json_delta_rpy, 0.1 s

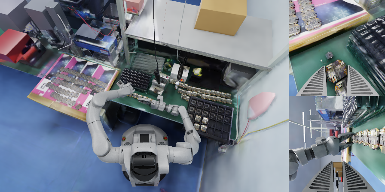R 521 44 118, 30 95 -1, 1 -1 -100, 24. L 661 242 27, 39 35 -85, 66 -75 0, 56. Camera -105 -6 1406, 46 0 -89, 0 -100 -1

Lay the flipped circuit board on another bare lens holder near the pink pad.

{"right": {"grip": 0.21}, "left": {"position": {"x": -1.2, "y": 0.9, "z": -1.2}, "rotation": {"roll": 0.0, "pitch": 0.1, "yaw": 0.1}, "grip": 0.42}}
